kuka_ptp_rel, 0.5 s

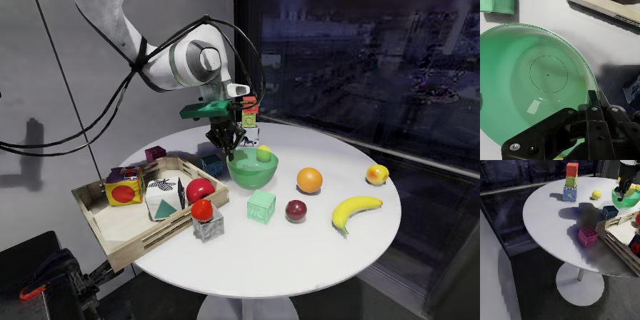R joints 1 28 7 -105 -20 133 2, 654 43 79, 5 -19 -98, -34 92 -20, 3. Camera 259 -419 401, 60 64 -48, 72 -69 -1

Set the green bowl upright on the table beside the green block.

PTP_REL {A1 -0.09, A2 -0.14, A3 0.12, A4 -0.21, A5 -0.14, A6 0.09, A7 0.16}
GRIP(0.4)
